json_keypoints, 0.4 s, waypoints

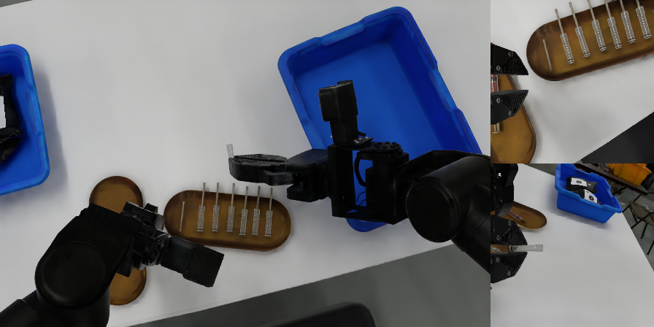R 425 -39 108, 39 69 -60, 22 -71 -67, 8. L 365 119 49, 9 -4 -100, -80 60 -9, 18. Camera 255 -4 1021, 18 -5 -98, -25 -97 0
{"right": {"points": [377.7, -122.3, 179.8, 421.9, -29.1, 116.9, 428.1, -48.8, 98.2]}, "left": {"points": [354.5, 123.6, 168.3, 349.5, 130.3, 47.1, 380.2, 107.4, 50.7]}}

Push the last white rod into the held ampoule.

{"right": {"points": [376.9, -121.3, 180.2, 422.0, -31.0, 114.5, 426.4, -45.1, 101.1]}, "left": {"points": [370.6, 92.9, 172.5, 386.2, 102.9, 52.9, 388.8, 71.2, 54.8]}}
